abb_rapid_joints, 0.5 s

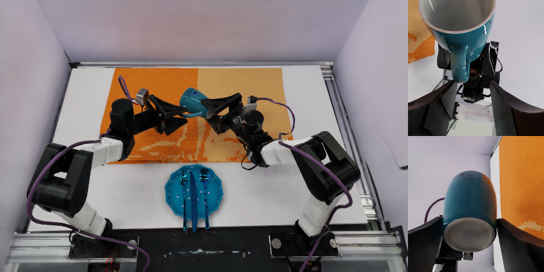R joints 30 102 43 54 -7 86, 397 -12 183, 79 60 -9, -4 -10 -99, 69. L joints -15 93 41 42 43 -90, 357 66 209, 52 -84 -13, 18 -4 98, 43. Camera -168 11 964, 51 -1 -86, -1 -100 1
T_ROB_R: MoveAbsJ [29.8,102.2,42.8,54.1,-7.0,85.9], vmax, fine, tool0;
T_ROB_R: g_MoveTo 68.8;
T_ROB_L: MoveAbsJ [-14.8,93.2,41.1,41.5,42.8,-90.2], vmax, fine, tool0;
T_ROB_L: g_MoveTo 42.9;

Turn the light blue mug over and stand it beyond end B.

T_ROB_R: MoveAbsJ [27.1,97.4,37.5,55.1,-9.7,86.0], vmax, fine, tool0;
T_ROB_R: g_MoveTo 28.0;
T_ROB_L: MoveAbsJ [-5.4,81.8,35.4,31.5,53.5,-86.6], vmax, fine, tool0;
T_ROB_L: g_MoveTo 43.2;
